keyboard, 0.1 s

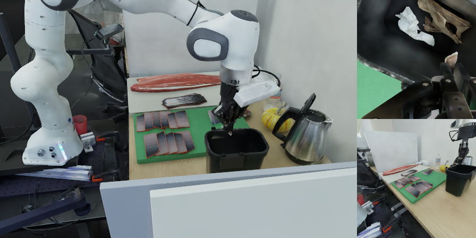R 158 535 716, 0 100 -1, -85 0 -53, 10. Camera 741, 0 57 82, 100 0 0

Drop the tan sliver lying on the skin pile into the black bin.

> f1 s3 x10
